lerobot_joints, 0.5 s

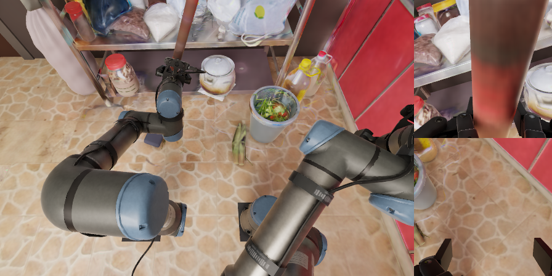R joints -127 -44 -109 -91 90 4, 115 -506 607, 34 -28 -90, -66 -75 -2, 87. L joints -96 -84 -130 14 99 15, 548 100 531, 94 5 -35, -6 -95 -30, 42. Camera -154 -40 1165, 50 1 -87, 0 -100 -1
{"right_j1.pos": -127.0, "right_j2.pos": -43.6, "right_j3.pos": -109.2, "right_j4.pos": -91.0, "right_j5.pos": 89.5, "right_j6.pos": 3.5, "right_grip.pos": 99, "left_j1.pos": -96.1, "left_j2.pos": -84.3, "left_j3.pos": -130.2, "left_j4.pos": 13.8, "left_j5.pos": 98.9, "left_j6.pos": 14.9, "left_grip.pos": 48}

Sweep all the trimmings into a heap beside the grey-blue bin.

{"right_j1.pos": -127.0, "right_j2.pos": -43.6, "right_j3.pos": -109.2, "right_j4.pos": -91.0, "right_j5.pos": 89.5, "right_j6.pos": 3.5, "right_grip.pos": 100, "left_j1.pos": -117.3, "left_j2.pos": -91.3, "left_j3.pos": -123.4, "left_j4.pos": 11.2, "left_j5.pos": 118.1, "left_j6.pos": 6.7, "left_grip.pos": 1}
